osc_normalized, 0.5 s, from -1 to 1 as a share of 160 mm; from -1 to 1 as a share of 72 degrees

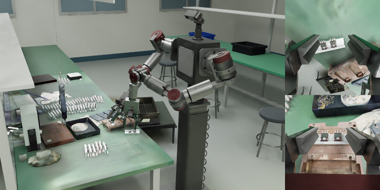R 532 -52 62, 70 17 -70, 15 -98 -9, 54. L 453 116 64, 3 -21 -98, 89 -43 12, 54. Camera 930 1679 871, -32 -88 -34, -94 34 0

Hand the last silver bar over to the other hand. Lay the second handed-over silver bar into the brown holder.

[-0.313, 0.372, 0.096, -0.072, 0.027, 0.411, -0.31, 0.461, 0.396, -0.034, 0.352, -0.457, -0.431, -0.36]
